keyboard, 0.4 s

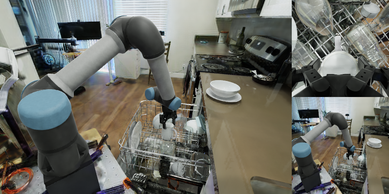R 168 647 747, 14 92 -37, -79 -12 -60, 84. Camera 435, 0 49 87, 100 -1 0

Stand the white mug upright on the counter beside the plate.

> a5 f12 w4
